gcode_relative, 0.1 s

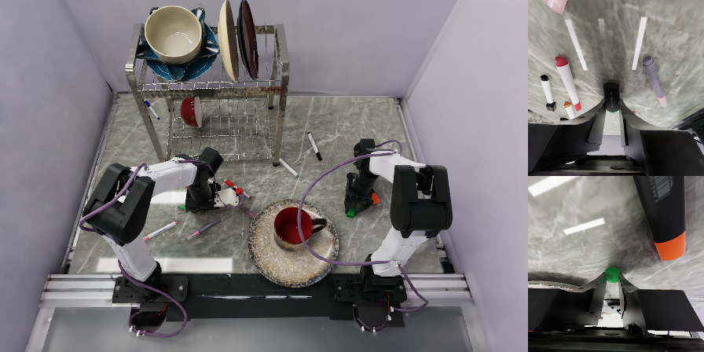R 249 -294 14, 1 1 -100, -24 -97 -1, 25. L 254 202 15, 1 -5 -100, -100 0 -1, 26. Camera -184 8 956, 51 -2 -86, -1 -100 2

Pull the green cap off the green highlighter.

T1 G91 G1 X0.6 Y0.3 Z0.0 A0.1 B-0.3 C0.1 S0.0
T2 G91 G1 X0.6 Y-0.2 Z-0.1 A0.0 B0.0 C0.0 S0.0
